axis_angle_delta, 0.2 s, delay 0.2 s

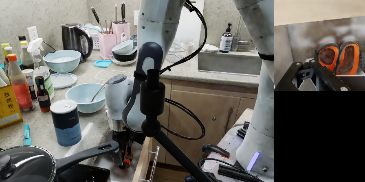R 395 207 -112, -7 -2 -100, -35 94 0, 68. Camera -28 641 523, 57 -67 -48, -76 -65 0

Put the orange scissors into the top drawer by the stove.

position: -0.1 0.3 -0.4; rotation: -0.44 -0.31 0.84 1.3; gripper: 8.3
